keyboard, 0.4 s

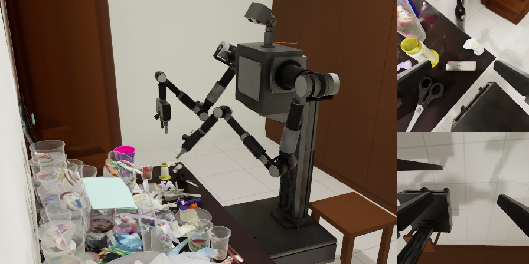R -193 773 2168, 2 100 0, -33 0 94, 82. L -78 766 1801, -58 78 25, 38 -1 93, 82. Camera 864, 0 34 94, 100 0 0

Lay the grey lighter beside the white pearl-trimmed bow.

L> d2 r9 s1
